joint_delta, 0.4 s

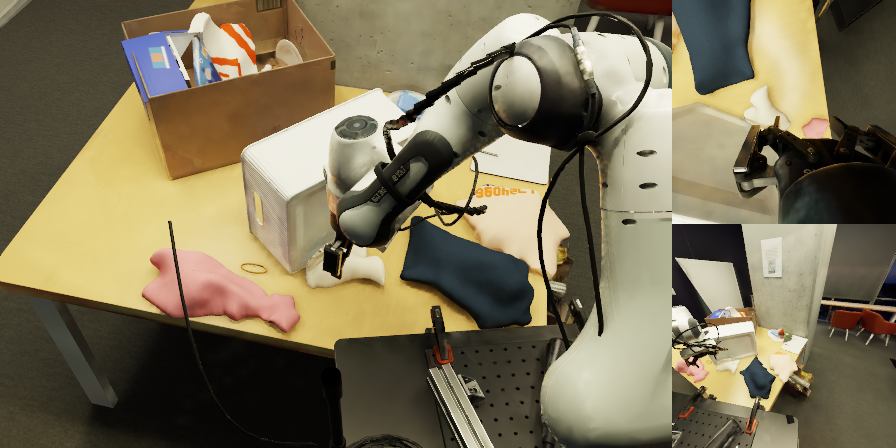R joints 7 40 21 -118 -32 155 -7, 501 293 175, 2 2 -100, -85 52 0, 88. Camera -291 347 1153, 67 -3 -74, -4 -100 0

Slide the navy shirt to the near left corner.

R424465505459515506438499
